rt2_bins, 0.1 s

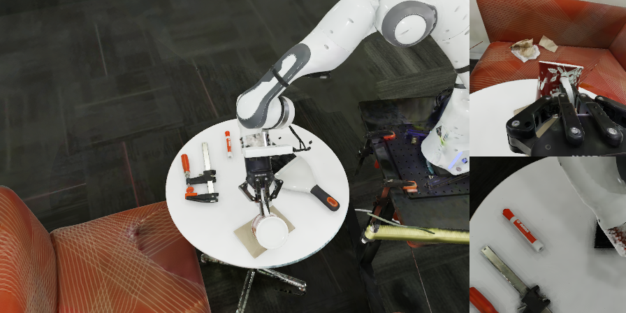R 612 174 116, -4 85 -52, 99 11 11, 13. Camera 758 829 1173, -6 -63 -77, -99 10 -1

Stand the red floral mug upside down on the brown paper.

0 128 124 125 128 128 128 255
